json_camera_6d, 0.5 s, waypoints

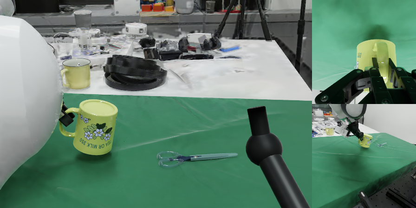R -193 30 842, 61 71 35, -8 -39 92, 18. Camera 464, 0 -92 -40
{"arm": {"position": [-0.193, 0.030, 0.842], "rotation": [-0.785, 0.594, 0.177, -0.084, -0.385, 0.919], "gripper": 0.018}}

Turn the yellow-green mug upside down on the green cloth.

{"arm": {"position": [-0.195, 0.050, 0.872], "rotation": [-0.641, 0.725, 0.251, -0.088, -0.395, 0.915], "gripper": 0.000}}
